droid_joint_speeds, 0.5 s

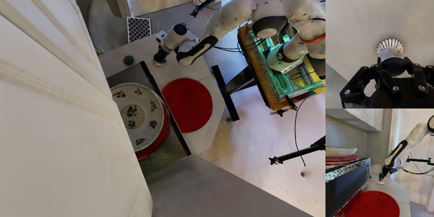R joints -26 56 1 -93 11 169 -20, 682 -313 57, 33 -10 -94, 29 96 0, 55. Camera 842 193 1249, -5 -14 -99, -94 35 0

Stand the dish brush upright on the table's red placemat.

[0.01, -0.13, -0.01, -0.08, 0.00, -0.05, 0.01, 0.53]
